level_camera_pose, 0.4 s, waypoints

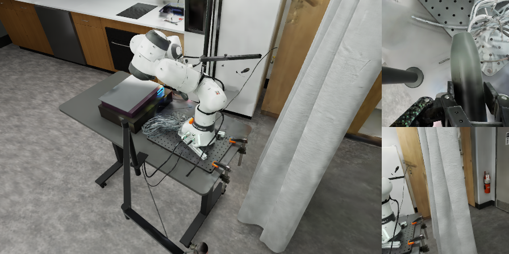R -54 935 1286, 17 92 -34, -96 8 -27, 41. Camera 1075, 0 70 72, 100 0 0
R487734572517592466404508473041

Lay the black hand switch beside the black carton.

R485750584504590457411484458002
